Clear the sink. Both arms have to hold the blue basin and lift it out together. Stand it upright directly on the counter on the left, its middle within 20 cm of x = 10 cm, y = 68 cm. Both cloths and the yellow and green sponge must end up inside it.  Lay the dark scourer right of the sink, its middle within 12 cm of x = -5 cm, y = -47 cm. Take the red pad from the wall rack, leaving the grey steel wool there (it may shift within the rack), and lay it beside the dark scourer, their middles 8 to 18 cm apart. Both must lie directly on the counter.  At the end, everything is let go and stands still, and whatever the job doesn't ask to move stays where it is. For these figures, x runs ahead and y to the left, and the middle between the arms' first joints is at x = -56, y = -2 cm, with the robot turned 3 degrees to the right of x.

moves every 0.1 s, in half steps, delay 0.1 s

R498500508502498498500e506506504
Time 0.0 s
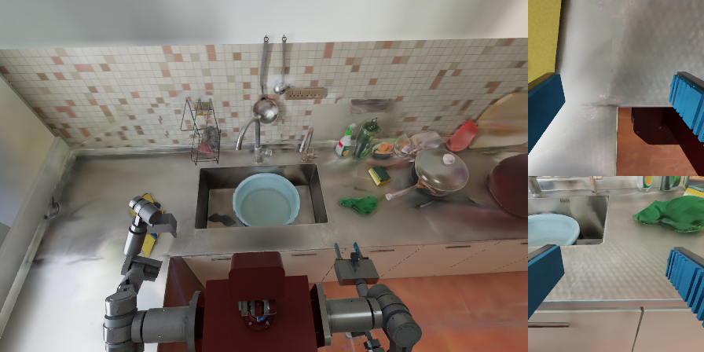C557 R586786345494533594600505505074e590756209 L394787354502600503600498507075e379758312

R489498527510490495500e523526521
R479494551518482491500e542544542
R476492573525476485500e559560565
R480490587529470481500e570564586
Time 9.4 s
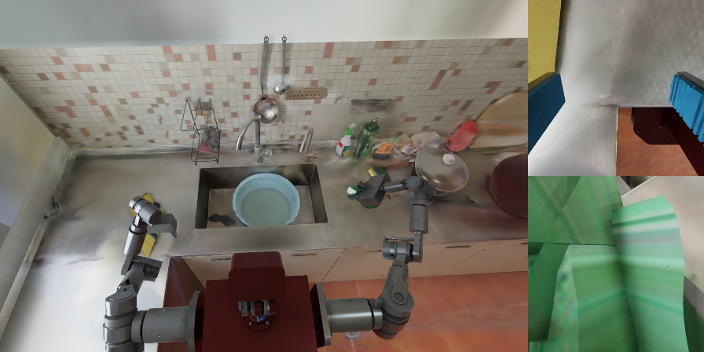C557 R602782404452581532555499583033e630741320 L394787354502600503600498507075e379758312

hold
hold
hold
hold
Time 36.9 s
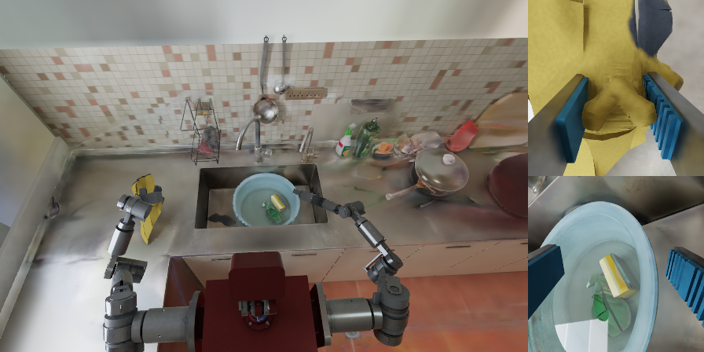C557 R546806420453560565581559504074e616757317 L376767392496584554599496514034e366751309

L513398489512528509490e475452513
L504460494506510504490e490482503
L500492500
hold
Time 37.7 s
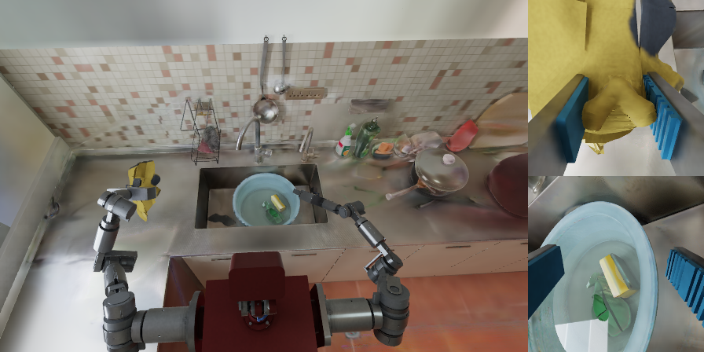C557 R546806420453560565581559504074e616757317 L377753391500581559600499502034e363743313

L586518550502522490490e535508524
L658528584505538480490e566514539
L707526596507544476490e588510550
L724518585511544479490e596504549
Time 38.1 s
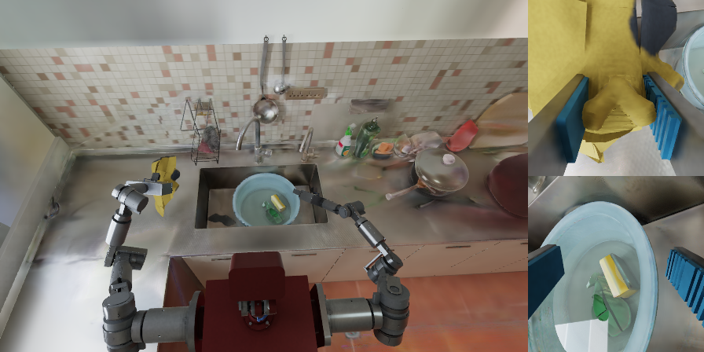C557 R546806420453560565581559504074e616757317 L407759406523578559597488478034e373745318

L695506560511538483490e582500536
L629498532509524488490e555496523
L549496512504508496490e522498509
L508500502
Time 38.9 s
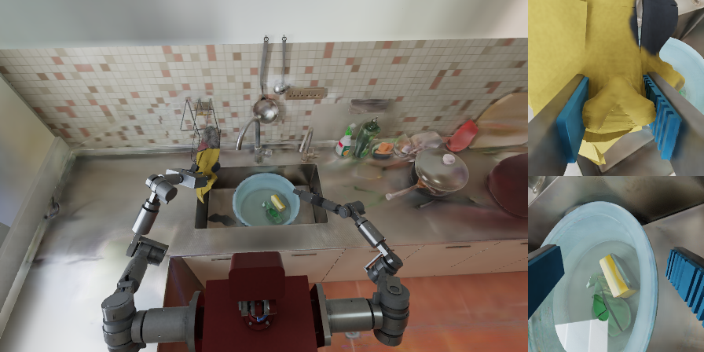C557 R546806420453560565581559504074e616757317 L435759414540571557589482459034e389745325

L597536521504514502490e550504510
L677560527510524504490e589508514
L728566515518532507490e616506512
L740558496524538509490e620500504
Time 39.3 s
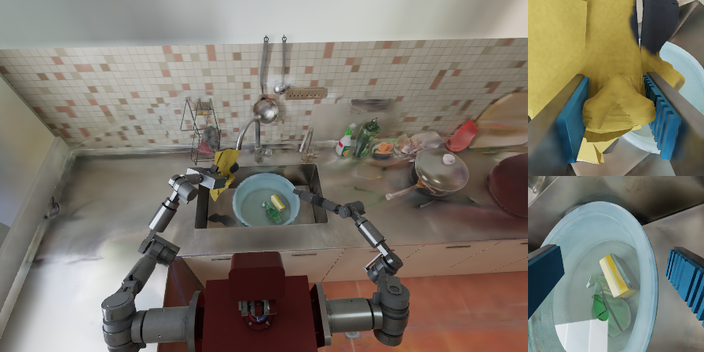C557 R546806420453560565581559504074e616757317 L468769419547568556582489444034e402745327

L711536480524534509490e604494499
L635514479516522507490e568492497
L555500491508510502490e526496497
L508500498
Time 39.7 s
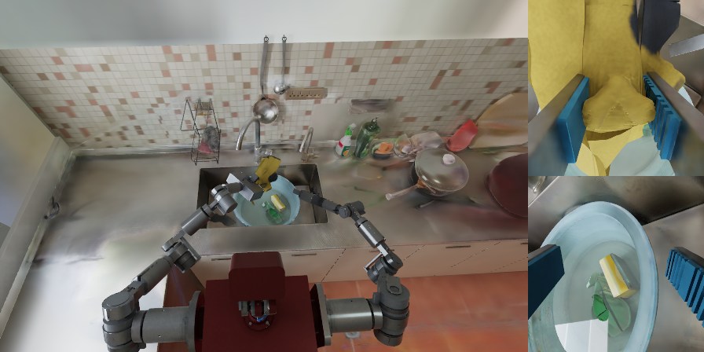C557 R546806420453560565581559504074e616757317 L499775415554564554571500430033e418745327

hold
hold
hold
hold
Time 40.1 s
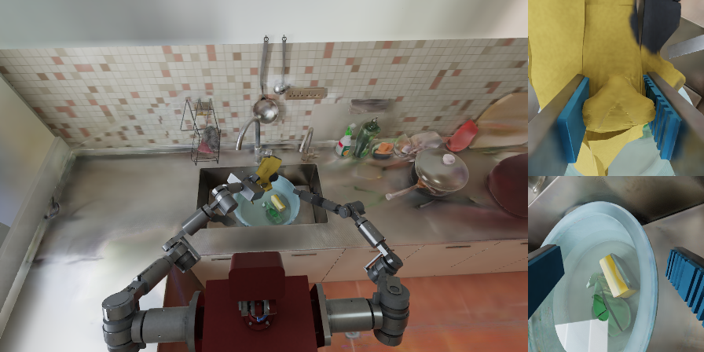C557 R546806420453560565581559504074e616757317 L499775416554564555571500430033e418745327

L502510502e502502498
L504540508e504510494
L505578510498500498490e509518488
L504612508e511526483
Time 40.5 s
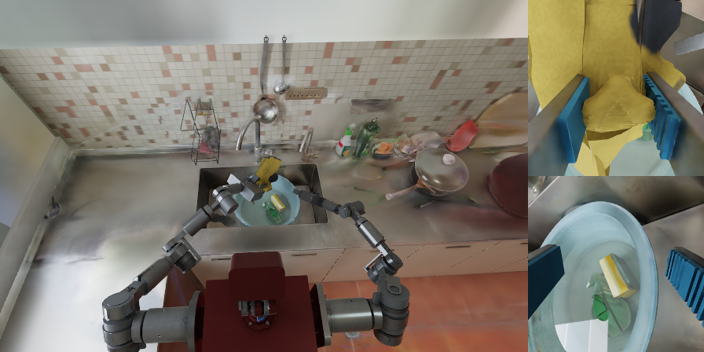C557 R546806420453560565581559504074e616757317 L499783418554564555571500430033e419747325

L500630502e513530479
L494640492e513532477
L487638481e511530477
L485620477e511526479
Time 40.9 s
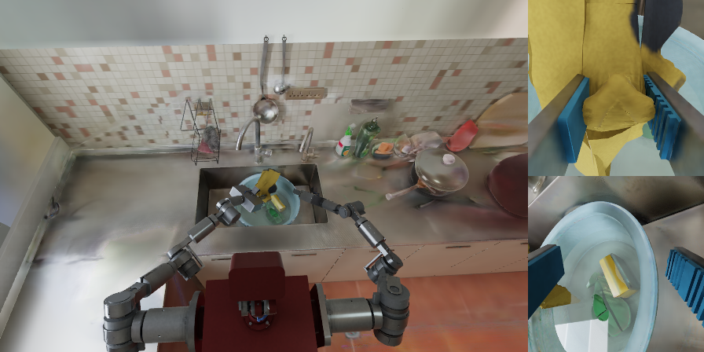C557 R546806420453560565581559504074e616757317 L498812417554564555571500430033e422753321

L485594477500500502490e509520482
L491556484e504512490
L496522494e500506496
L502502500
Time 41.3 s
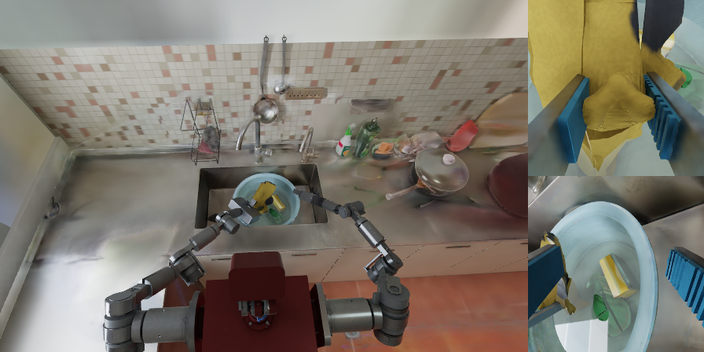C557 R546806420453560565581559504074e616757317 L495827413553565554571500430033e423756319

hold
hold
hold
hold
L500500500500500500540
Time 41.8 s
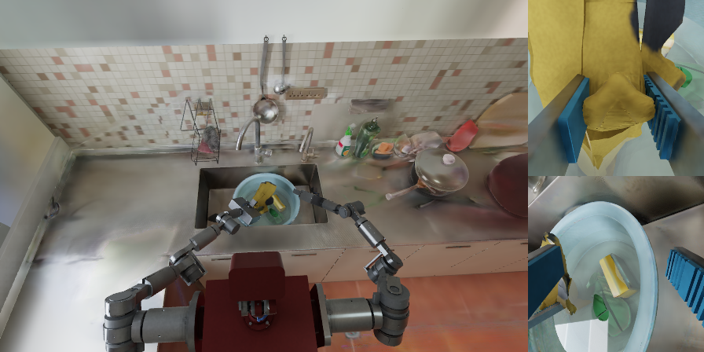C557 R546806420453560565581559504074e616757317 L495827413553565554571500430033e423756319

L500498500500500500540
L500500500500500500530
hold
hold
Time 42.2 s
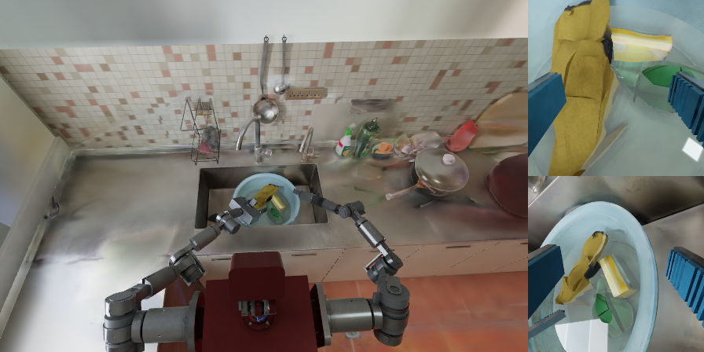C557 R546806420453560565581559504074e616757317 L496826413554564555571500430074e423756319

hold
hold
hold
hold
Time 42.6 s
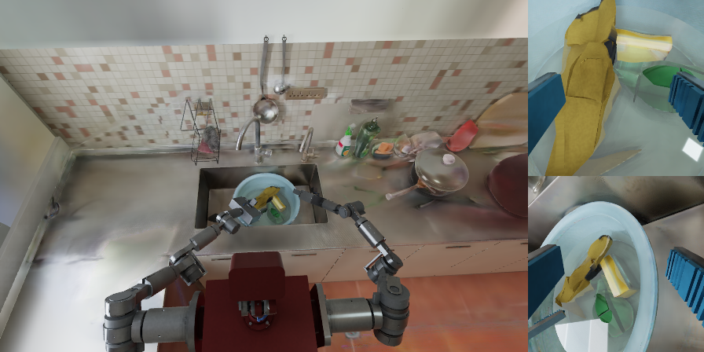C557 R546806420453560565581559504074e616757317 L496826413554564555571500430074e423756319

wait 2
L496496502498496496500e496506496
L488490503491486490500e490512494
L476482509481474481500e482514493
L461474514475466475500e476518491
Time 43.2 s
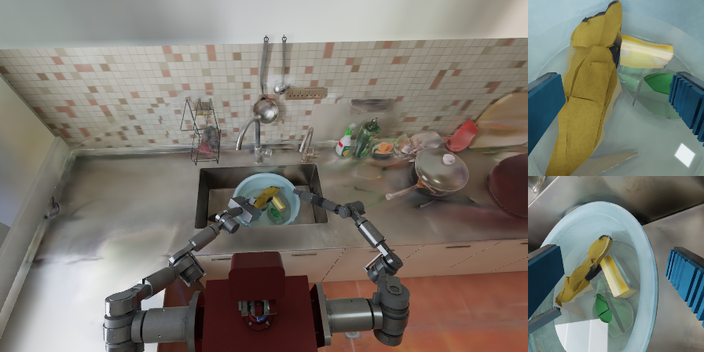C557 R546806420453560565581559504074e616757317 L494823415553564556578489438074e421758317

L447466517473460471500e471522487
L437464519474458469500e469524484
L431462519475458471500e471522485
L429466514479460475500e473518485
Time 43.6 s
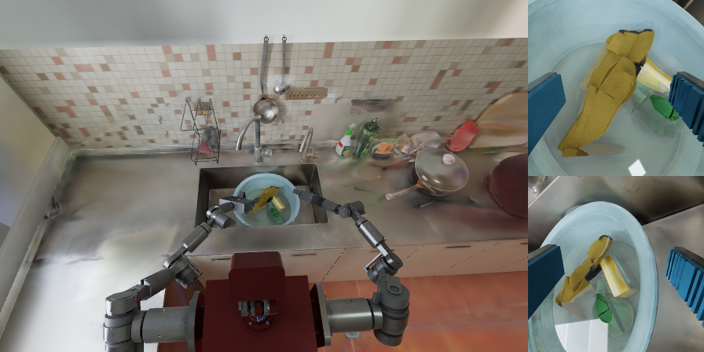C557 R546806420453560565581559504074e616757317 L481815419550563559586459471074e416762315

L441474511485470481500e479514489
L462486506491482490500e488506493
L486494503496492496500e496502498
hold
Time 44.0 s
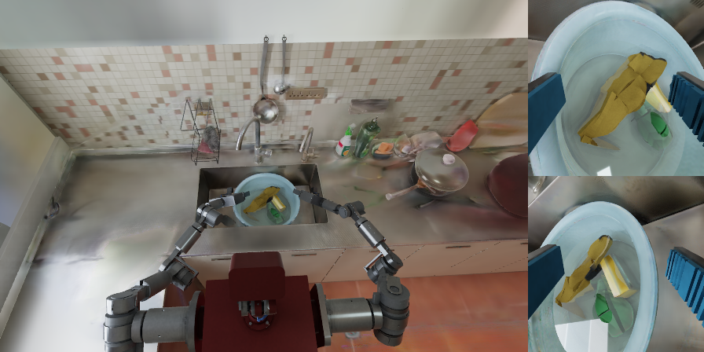C557 R546806420453560565581559504074e616757317 L472811420547563562585449488074e412764313

hold
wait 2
L482504499494494494500e488502499
L450512498485478485500e466506496
L446516497483476483500e464506496
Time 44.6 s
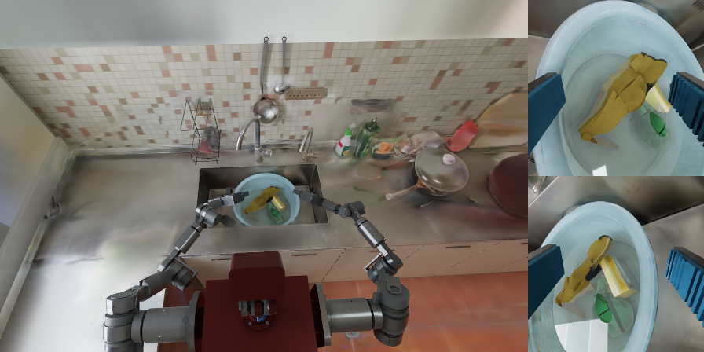C557 R546806420453560565581559504074e616757317 L467812420546564562582443498074e410765313

L472510499492490494500e482502499
L494502500
hold
hold
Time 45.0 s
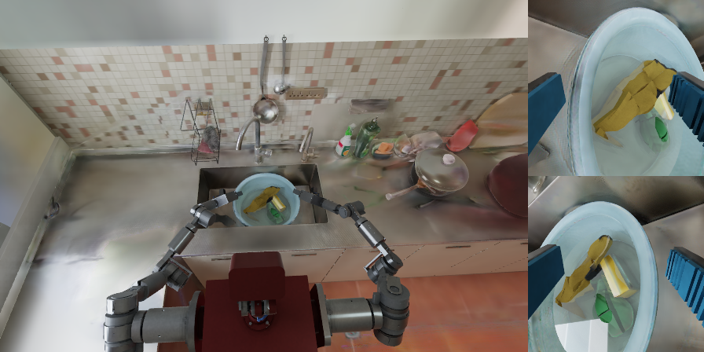C557 R546806420453560565581559504074e616757317 L463814420545565562581441503074e406766312

hold
L492500492e494506492
L479500475e483520477
L475504471e479524473
L487506485e491510488
L498502496
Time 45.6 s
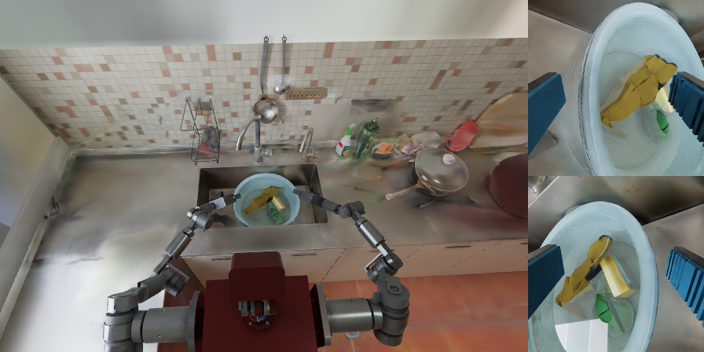C557 R546806420453560565581559504074e616757317 L461814416545565561581441503074e404769309

hold
hold
hold
L502508504e504496504
L509526514e511490513
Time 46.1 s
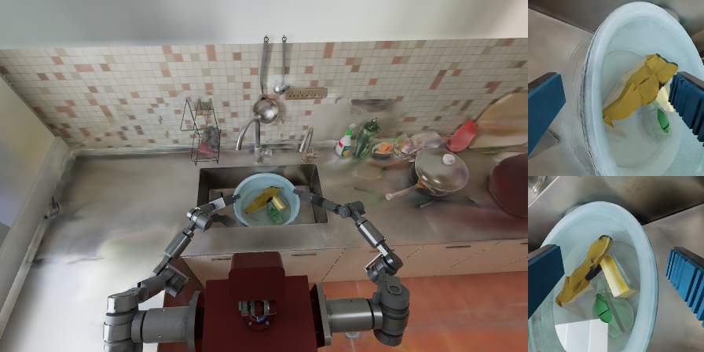C557 R546806420453560565581559504074e616757317 L460814416545565562581441503074e404768309

L515544523498502498500e521482521
L515554525e529476525
L515552523e529476523
L509544516502498500500e523478521
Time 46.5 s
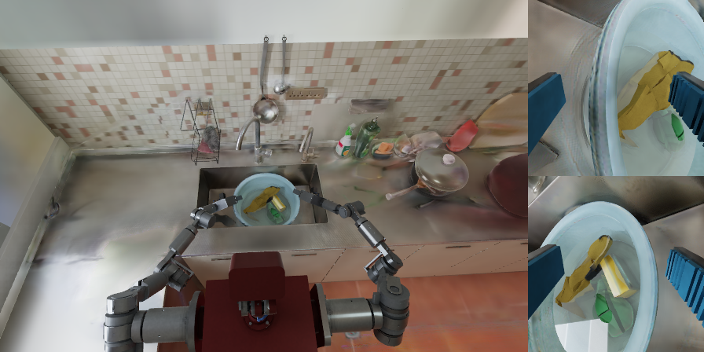C557 R546806420453560565581559504074e616757317 L463826420546565560581441503074e408765313

L502530506e513488511
L502508504e506494504
hold
hold
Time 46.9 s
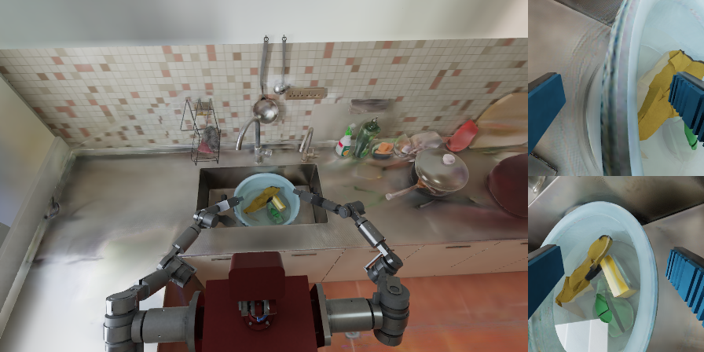C557 R546806420453560565581559504074e616757317 L464829421545565561581441503074e411763315

hold
hold
L500500500500500500460
L500500500500500500460
L500500500500500500473
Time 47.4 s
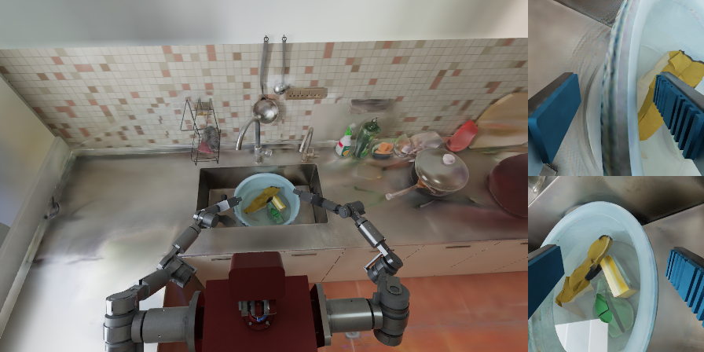C557 R546806420453560565581559504074e616757317 L464829421545565561581441503039e411763315

L500500500500500500486
L500500500500500500494
hold
hold
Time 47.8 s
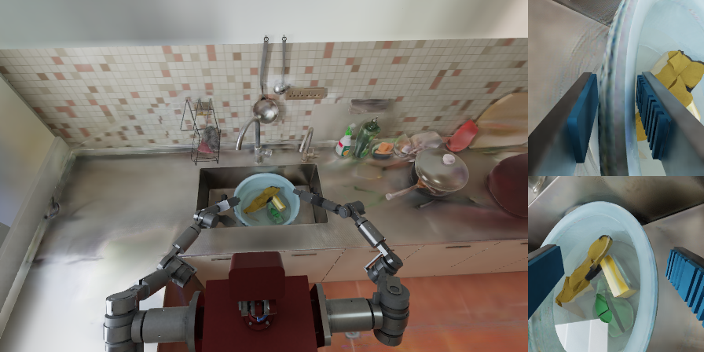C557 R546806420453560565581559504074e616757317 L464829421545565561580441503027e411763315

hold
L496500500
L492500500
L488500499
L486500499
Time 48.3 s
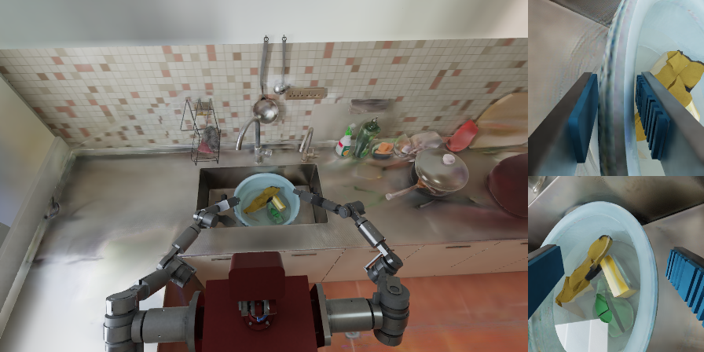C557 R546806420453560565581559504074e616757317 L463828422546564562580440502026e410763315

L490502500
L490502498
L488500497
L488502499e480498503
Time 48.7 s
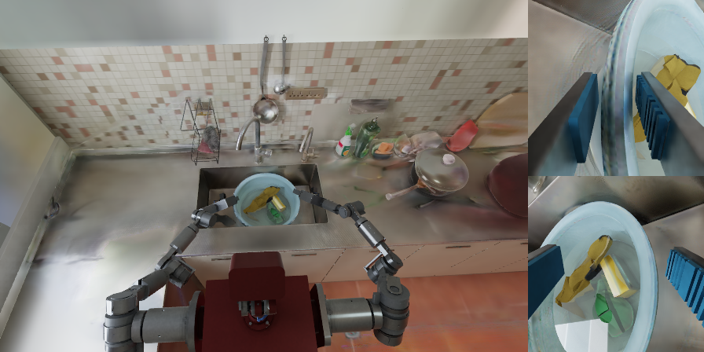C557 R546806420453560565581559504074e616757317 L462827422546563562580440502026e408763315

L488504499e480496505
L490504500
L490504500
L488504497
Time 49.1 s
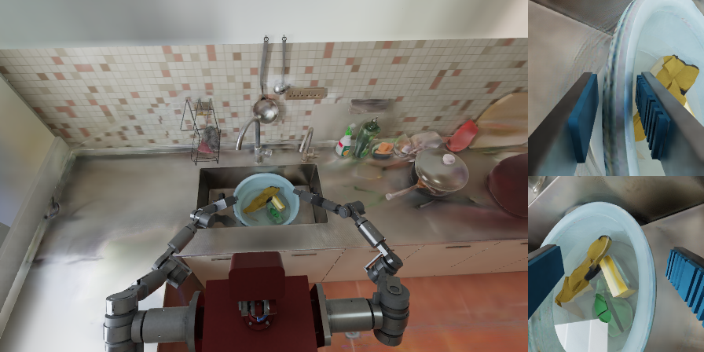C557 R546806420453560565581559504074e616757317 L461827422547563562580439501026e406763315

L488502497
L490504498
L490504500
L490504500
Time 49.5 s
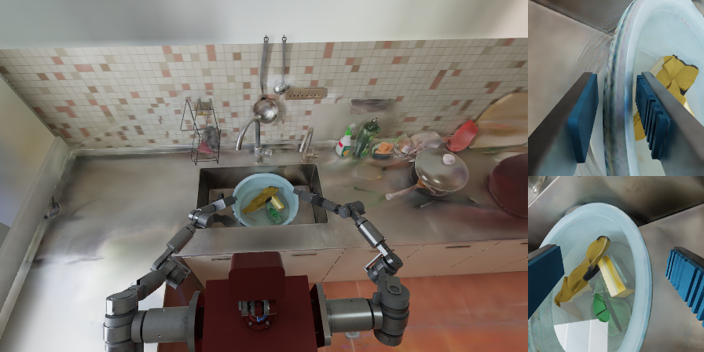C557 R546806420453560565581559504074e616757317 L460826422547563562579439502027e405763314

L490504498
L490504498
L492506498
L490506500
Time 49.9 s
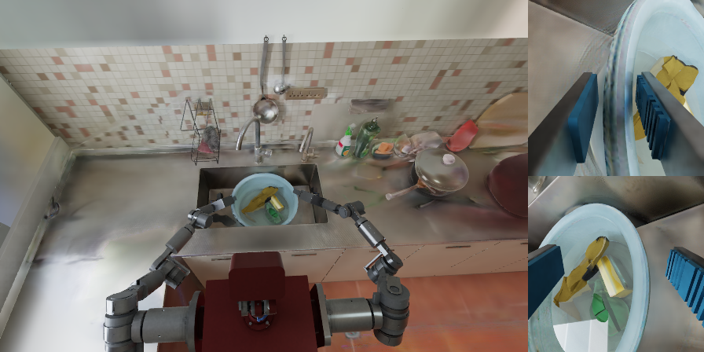C557 R546806420453560565581559504074e616757317 L459826422547563562579439502027e404763314

L490504500
L490504498
L490504498
L490504498
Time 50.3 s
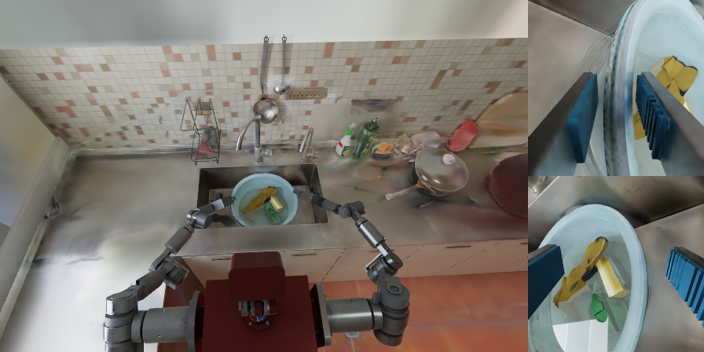C557 R546806420453560565581559504074e616757317 L458826422547563562579439502027e403763314

L490506498
L492506500
L494504500
L494506498
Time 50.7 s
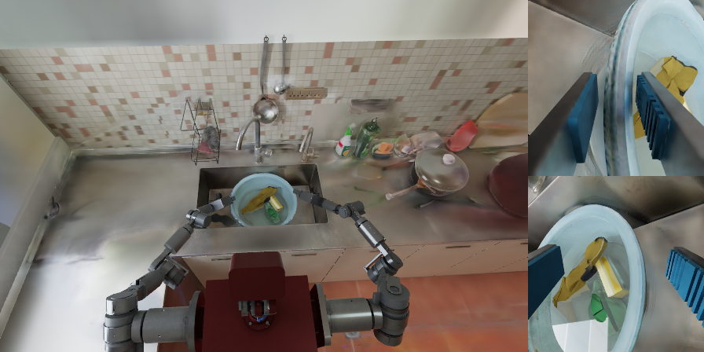C557 R546806420453560565581559504074e616757317 L458826422547563562579439502027e403764314

L494506498
L494504498
L494504498
L494506500
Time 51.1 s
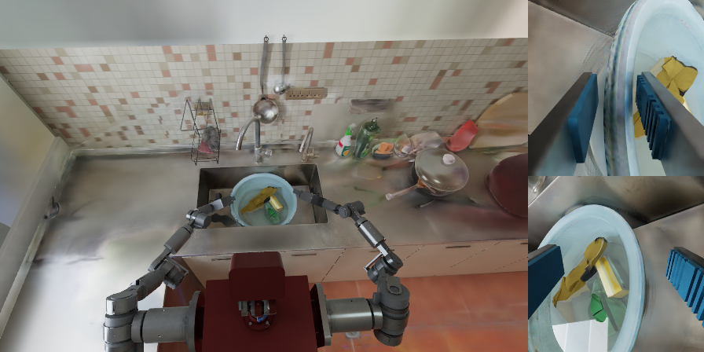C557 R546806420453560565581559504074e616757317 L457826422547563562579439502027e403764314

L494506500
L494504498
L496506498
L494506498
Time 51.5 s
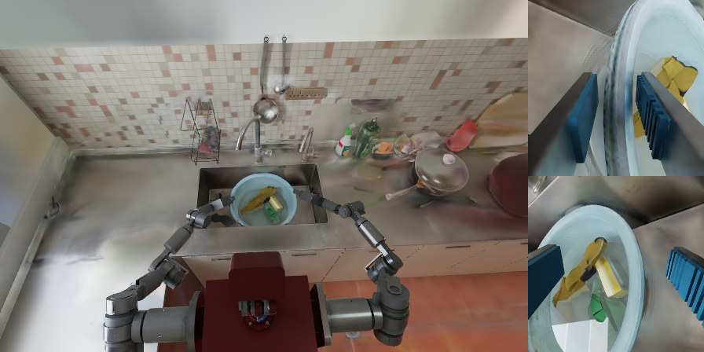C557 R546806420453560565581559504074e616757317 L457826422547563562579439502027e403764314

L494504498
L496506498
L496506498
L494504498
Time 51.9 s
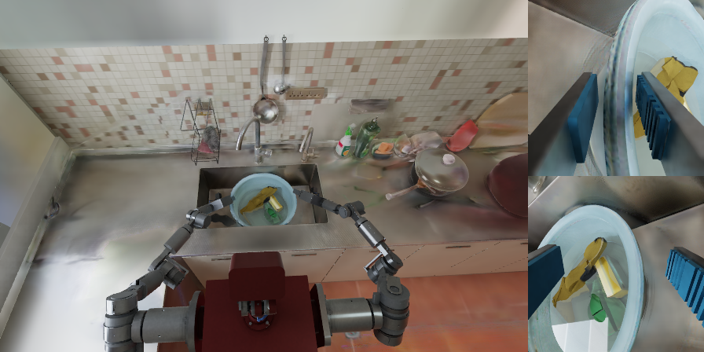C557 R546806420453560565581559504074e615758317 L457826422547563562579439502027e403764314

R486518497e490506500 L496506498
R458546490e474514503 L496506498
R453550488e472514503 L496504498
R476524493e486506501 L496504498
R496506498 L496506498
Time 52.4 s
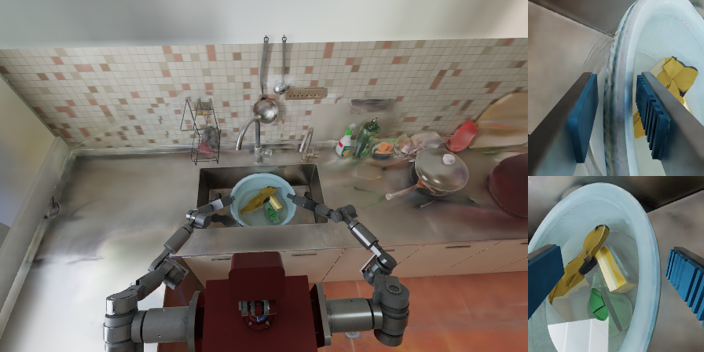C557 R538815417453560564581559504074e612760317 L457826422547563562579439502027e403764314

L494506498
L494504498
L496506498
L496506498
L496504498
L496504498
L496506498
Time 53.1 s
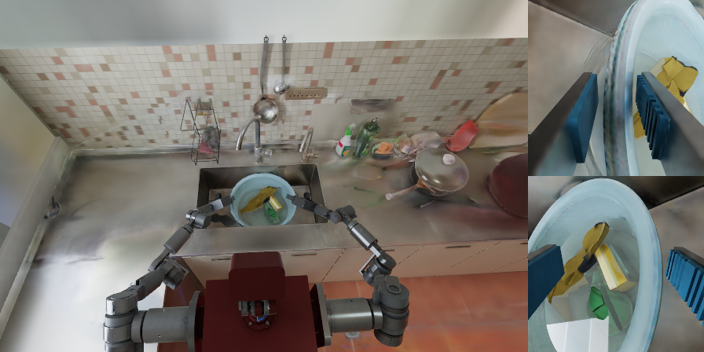C557 R538815418453560564581559504074e611760317 L457826422547563562579439502027e402764314

L496506498
L494504500
L496504500
L496506498
L496504498
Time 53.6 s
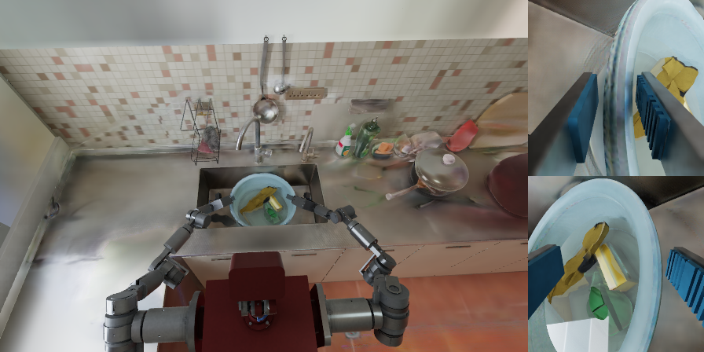C557 R538815418453560564581559504074e611760317 L457826422547563562579439502027e403763314

L496504498
R498502502e496502500 L494506498
R492508508e486504503 L496504498
R487518513500498502500e474508505 L496504498
R483526517e462512504 L496506498
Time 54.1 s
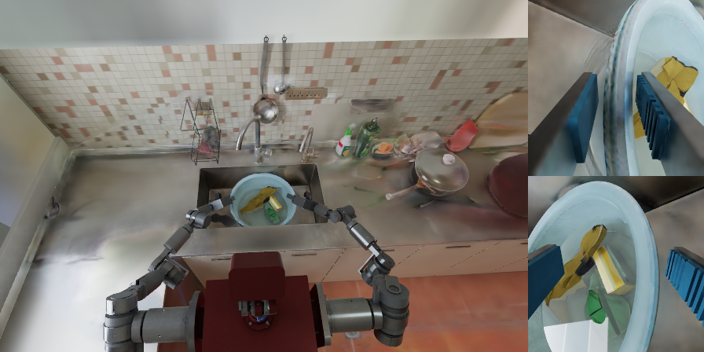C557 R538816420452560564581558505074e608761317 L457826422547563562579439502027e402764314

R483532519e456514506 L496506498
R483538517e452512504 L496504498
R487540515e452512502 L496504498
R490540509e458510502 L496506498
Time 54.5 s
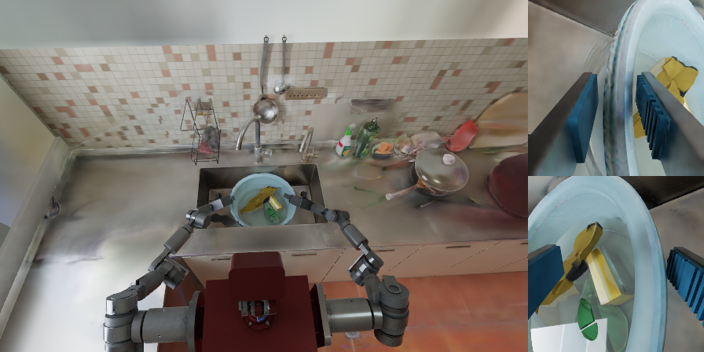C557 R535824424452560564581559506074e599763318 L457826422547563562579439502027e402764314

R494534506500502500500e468508500 L496506498
R498518504e480504499 L496504498
R498506500e492502500 L496504498
L496506498
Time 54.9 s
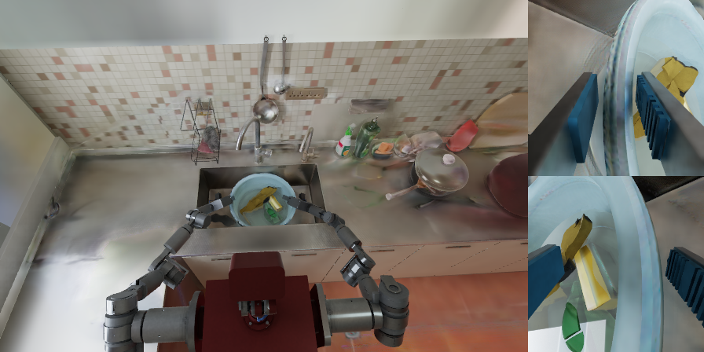C557 R535829425453560565581559505074e594764318 L457826422547563563579439502027e402764314

L496504498
L496504498
L496506498
L496506498
L496504498
L496504498
L496506498
L496504498
L496504498
L496506498
L496506498
L496504498
R498500502498502500470 L496504500
R496500504498502500470 L496506500
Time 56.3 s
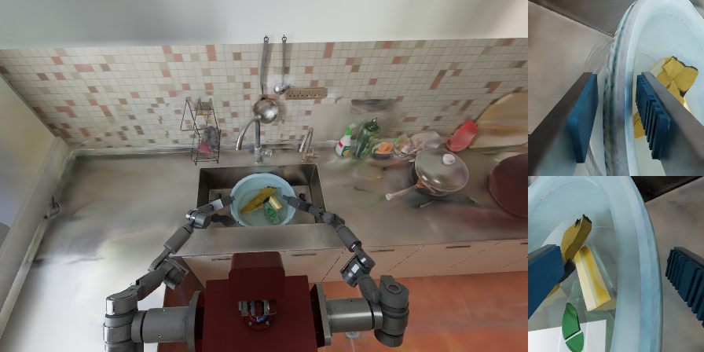C557 R535830425453560565581559503055e594764318 L457826422547563562579439502027e402764314

R496502500500498500478 L496504498
R498500500500500500485 L496504498
R500500502500502500494 L496506498
L496506498
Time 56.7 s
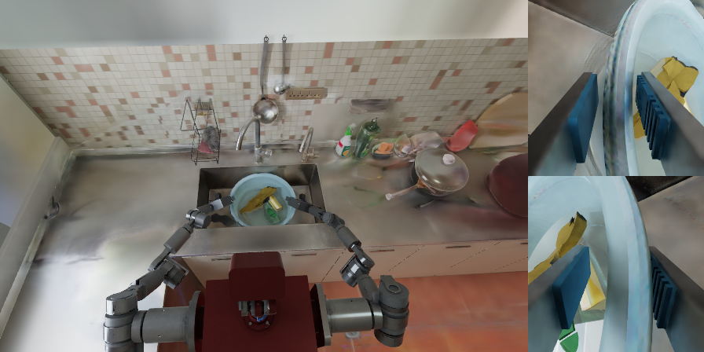C557 R535830425454561565582558504035e593764319 L457826422546563562579439502027e403763314

L496504500
L496504498
R500498500500500502494 L496504498
R502498500500500502494 L496504498
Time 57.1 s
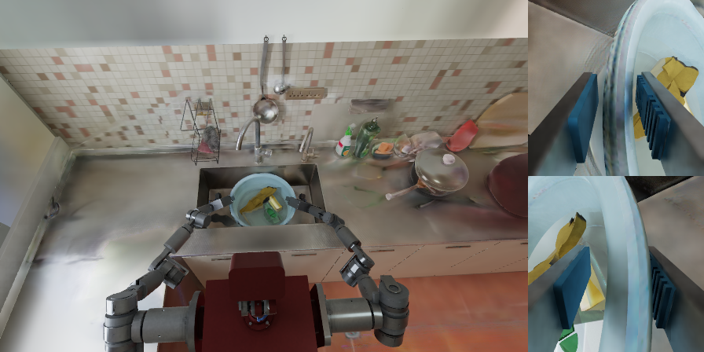C557 R535830425454561565582558504032e593764319 L457826422546563562580439502027e403763314

R502500500500500500493 L498504498
R500500500500500500494 L500506498
R502500500500500500495 L502506498
L502504498
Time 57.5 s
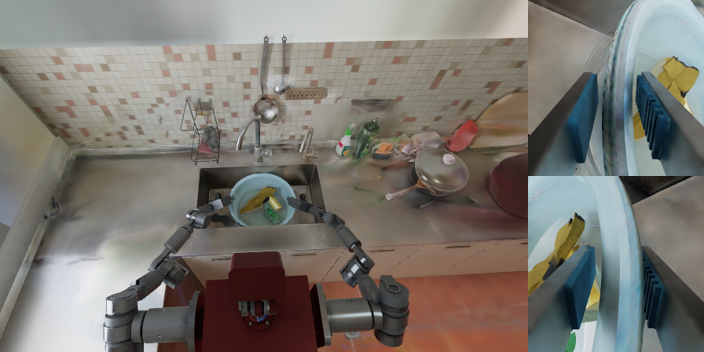C557 R536831425454561565582558504026e594765318 L457827422546563562580440502027e403763314

R500498500500500500495 L502504498
L502504498
L504502498498500502495
L504502498498500502495
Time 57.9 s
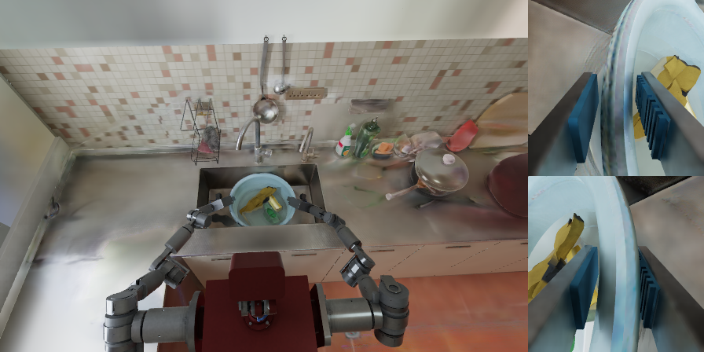C557 R536831425454561565582558504024e594765318 L458827422546564562580440502025e404763315

R502500500 L502502500
L502502500
R498498500 L504498498
R496494500 L504496498
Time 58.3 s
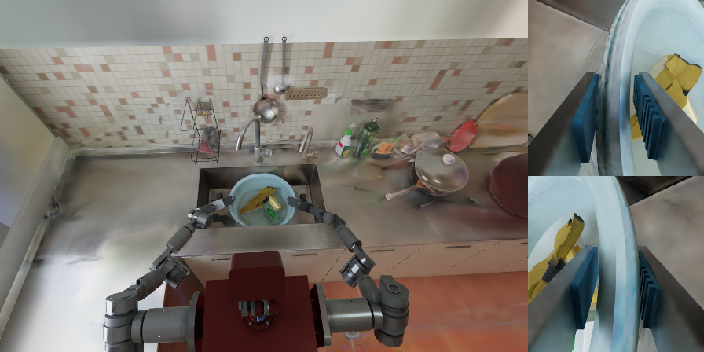C557 R536830425454561565581558504024e594764318 L458827422545564562581441503023e404763315

R498492500 L504494500
R498490500 L502492500
R498488500 L502490500
R498488500 L502492500
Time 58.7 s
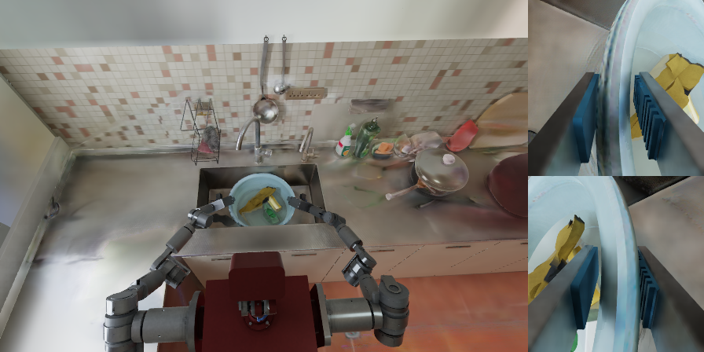C557 R536829424454561564581558503023e596764319 L457827421544566561581442504024e404763314

R498490502 L502492500
R496488502 L504490500
R496488502 L504488500
R498488502 L504490500e488498501
